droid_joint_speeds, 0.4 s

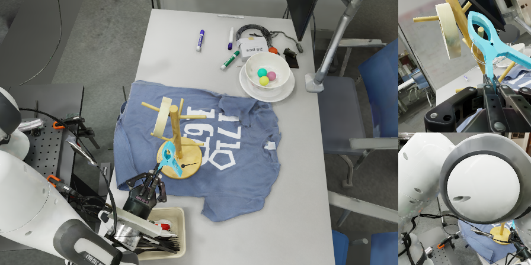R joints -40 50 -6 -111 78 76 47, 507 -128 189, 47 88 9, 80 -38 -47, 5. Camera 597 -419 997, 4 44 -90, 100 -7 1

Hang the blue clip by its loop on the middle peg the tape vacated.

[0.05, 0.00, 0.01, -0.03, 0.03, 0.04, 0.00, 1.00]
